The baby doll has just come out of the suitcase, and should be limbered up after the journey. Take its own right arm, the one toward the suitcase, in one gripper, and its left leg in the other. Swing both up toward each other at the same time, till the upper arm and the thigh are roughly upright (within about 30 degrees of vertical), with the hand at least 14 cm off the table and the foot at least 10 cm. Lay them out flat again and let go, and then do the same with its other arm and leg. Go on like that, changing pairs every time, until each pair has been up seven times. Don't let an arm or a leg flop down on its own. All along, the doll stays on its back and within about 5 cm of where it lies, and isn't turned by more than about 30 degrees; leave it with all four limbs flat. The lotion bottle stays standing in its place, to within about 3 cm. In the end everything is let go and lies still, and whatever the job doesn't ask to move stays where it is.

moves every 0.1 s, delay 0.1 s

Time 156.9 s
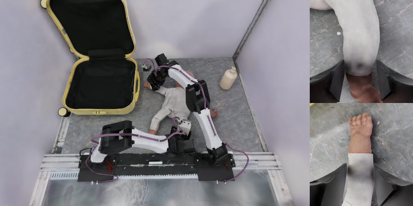C560 R498734411448585511542514590080 L534732331527560575594499467081

R504455505504502505510 L493476499498501504500
R512443507508503509506 L493467500
R518432505511504511500 L492458500
R525425503513505513500 L489453503499501498500
R519429511514505513500 L492460503499501497500
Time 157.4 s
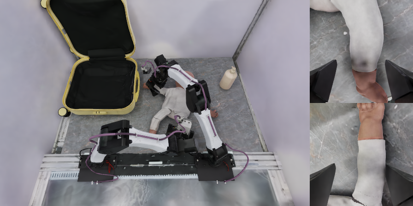C560 R502728406449586509542516589087 L532726331525561575594502467082

R518434512515505514500 L487465504499502497500
R518446509514504514500 L480476505
R525455500512504514500 L472481506499502501500
R528453498513504514500 L468485507
R528448500516504516500 L469486506498502500500
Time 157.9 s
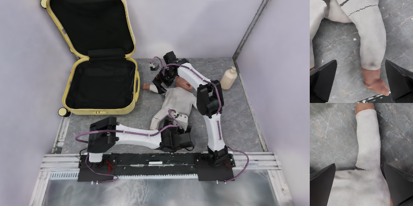C560 R514718402447583517547513587087 L525717334526559576595499469082

R527447499517504517500 L471489506498503500500
R526450497517503517500 L472490505498503499500
R528456495517503516500 L474492505498504498500
R529460494517503516500 L474493505498504498500
R532464491517503515500 L475493505498504498500
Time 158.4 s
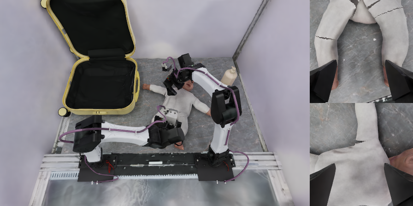C560 R528711394443578526552510585087 L513715338525560576595500469082

R532465491518502516500 L476494505498504498500
R521467498517501514500 L484495502498504498500
R521470497517500514500 L485497502498504498500
R522473495517500514500 L485498502498504498500
R520477493515500513500 L485499501498503498500
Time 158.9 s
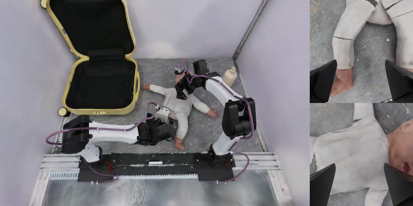C560 R538709388439572534555507583087 L506715340525560576595499469082

R525477492516501512500 L485500502498503498500
R525476492519500513500 L489500502499503496500
R523479492518499512500 L490503501499503497500
R527483490518500512500 L493506501499503497500
R526485491519499511500 L498508500499503496500
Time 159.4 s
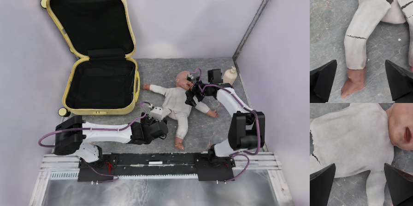C560 R551710380437565542559506581087 L500716342524559577596499471082

R525488490518499511500 L500509499499503496500
R527493491519499510500 L500511499499503497500
R526496494520499509500 L502512498499504497500
R525499495520499508500 L503513498499503498500
R524504497518499506500 L502515498498503499500
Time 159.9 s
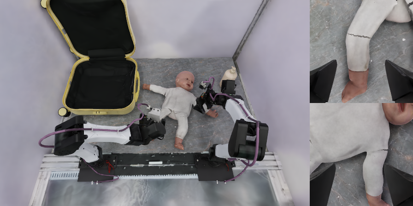C560 R563716373436558550563504577087 L499720343526558577596497471082

R523507499517499505500 L502517498498503499500
R522510500516499504500 L501517497498503500500
R514505502514498504500 L501514497498503500500
R510506506512498504500 L502512497498503500500
R507503509511498504500 L501512497498503500500
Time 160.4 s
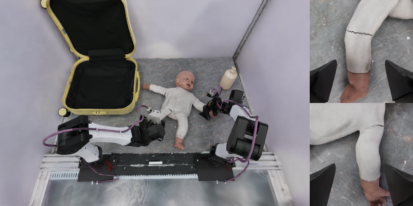C560 R572725370436555554565501576087 L499725343526558577596496471082

R509505510510499504500 L500513496498504500500
R508505508509500504500 L499513496497503501500
R505498508510500504500 L500510497497503501500
R504496508510500504500 L501509497498503501500
R503495509509500505500 L501509497498503500500
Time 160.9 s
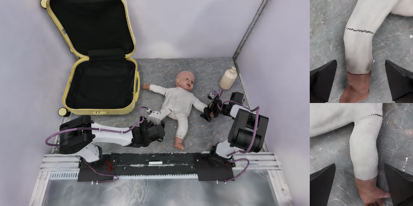C560 R574730371437555554565501576087 L498727343525559577596497471082

R504496508508500505500 L500509497498503500500
R503497507507500505500 L499510496498503501500
R503494508508500505500 L499509496497503501500
R502493508508500505500 L498509496497503502500
R502493507507501506500 L497510496497503502500
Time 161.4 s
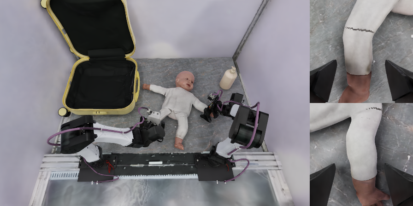C560 R575734371436556553565503576087 L498728343526558577596497471082

R502491507508500506500 L497509496497503502500
R502489507508500505500 L498509496497503502500
R501488507508500505500 L498508496497503502500
R501488506507501504500 L499507496498503501500
R501488506507501504500 L499506496498503501500
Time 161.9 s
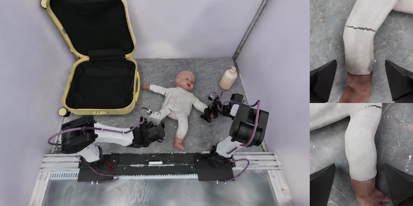C560 R575734371436555553565504576087 L498729342525559577596498471082

R501488506507501504500 L499506496498503501500
R501488506507501504500 L499505497498503501500
R499490504506500504500 L500503498498502501500
R497492502504500503500
R497494501502499502500
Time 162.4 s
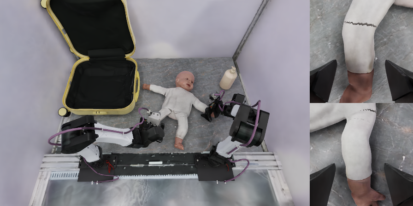C560 R576733373435551556566502575087 L498731342526561575595498468082

R498496500
R500498500
hold
hold
hold
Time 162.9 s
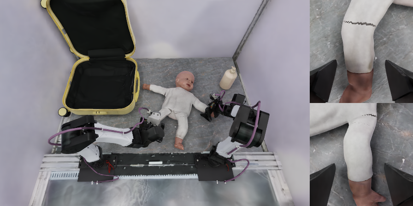C560 R575732373434549556565502576087 L498731341527561575595498468082

R501500500500500499460 L500499501500500500460
R501500500500500499460 L500499501500500500460
R502503495495502497460 L496502498498500503460
R503507489489503495478 L492504495496501506484
R505504485483503490482 L489502493493501508486
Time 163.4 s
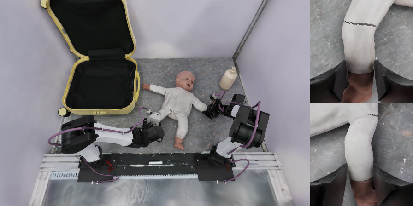C560 R574731371433551554565505576040 L497731342526562574595498468044

R508502485479504484486 L487500491490501511486
R511495491479504480488 L487496490489501511486
R513491493479505478488 L487493490489501511490
R513490496480505477488 L486491491489501511490
R512489498482505476490 L486489491489501511490
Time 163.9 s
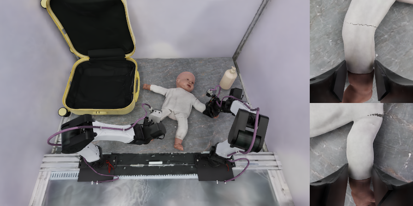C560 R574727369443571542566508575040 L497729341522571567595502468044

R511488499483504476490 L486486491489500511490
R511487500484504476490 L486485491489500511490
R510485503485503476490 L487483492490500511490
R510486506486502475490 L489481494490500511490
R510488509486502475490 L491479497491500510490
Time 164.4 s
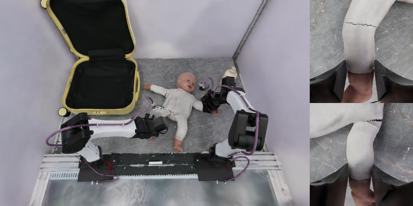C560 R571720369459587527567509573040 L496722340516579559594506467044

R510489511487502474490 L493478499491500510490
R508488512487501474490 L496476503493501508490
R507487513488501474490 L499474506494501507490
R505487514488500474490 L503473510496501506490
R503488514489500475490 L507472514497501504490
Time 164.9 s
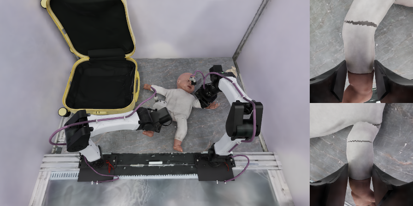C560 R568715373477597509568509573040 L497714342510586551594509466044

R503489514489499475490 L511474518
R502490514490499475490 L515474522
R501491514490499476490 L519477527
R500492515491498477490 L522479530503500499490
R500494516493498479490 L524484532503500498490
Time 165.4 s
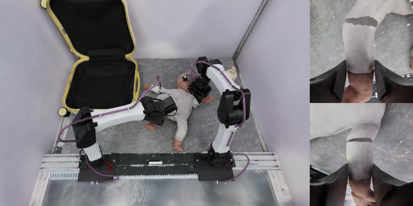C560 R564712378494600494566508574040 L502706348507587548593512465044

R500495516495499480490 L524489531503499497490
R500497516497499483490 L521495527502499497490
R500498517499499485490 L518498521501499497490
R501500518502499488490 L514500516
R502500519504499490490 L512501512501498498490
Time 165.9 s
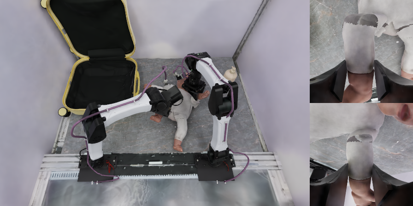C560 R560711381503599486565508575040 L508703356509586550593511466044

R503502522509498494490 L507501505501497497490
R501503525512497498490 L503500500501495496490
R502504526517496503490 L498502490501494496490
R503504527522495508490 L493503483502492495490
R508503522525493512490 L488509474502492494490
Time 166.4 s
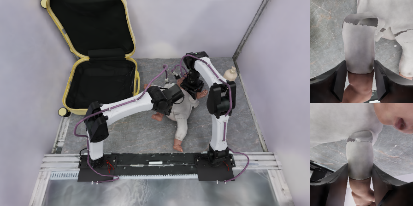C560 R558713383495600493563508578040 L508704356509585552595509469044

R514500518526494514490 L484513469502492495490
R516501516528493515490 L486520469503493494490
R518502515528492516490 L491525473503493494490
R521506512529491516490 L497530481506494492490
R524509511529490515490 L503531488508495490490
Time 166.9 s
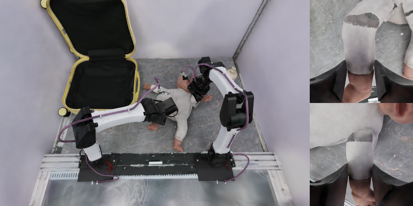C560 R563713379472595513560507580040 L501712344508585552596508472044

R525514511529491515490 L508527496512496488490
R525519511528491514490 L513519503515496485490
R522522514528493514490 L518510510518496483490
R519525516527494513490 L519503513520496482490
R516527518526496513490 L519499514520496482490
